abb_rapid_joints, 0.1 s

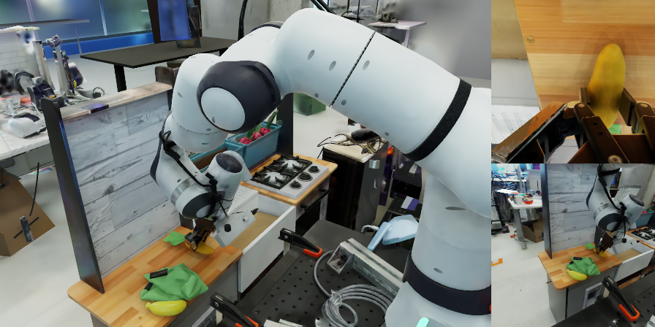R joints 17 66 -19 -95 114 170 -102, 631 -87 27, 40 -5 -91, -4 100 -7, 31. Camera -29 538 724, 55 -71 -44, -79 -61 0
MoveAbsJ [17.5,66.2,-18.6,-95.0,114.4,170.3,-101.8], vmax, fine, tool0;
g_MoveTo 30.8;

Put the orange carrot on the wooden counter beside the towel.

MoveAbsJ [18.0,66.6,-18.3,-95.2,114.1,172.5,-99.8], vmax, fine, tool0;
g_MoveTo 0.1;
